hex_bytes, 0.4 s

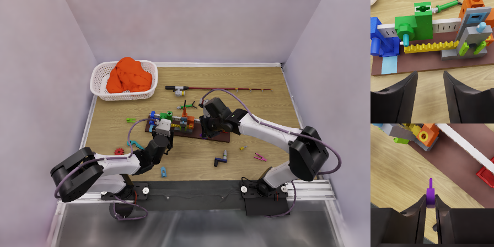R 92 841 417, -43 84 33, 84 24 49, 12. L -83 863 433, 22 33 92, 97 0 -23, 41. Camera 938, 0 87 49, 100 -1 0

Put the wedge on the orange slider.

9608BC7F2A609AB5B2FFF800800800800800800835
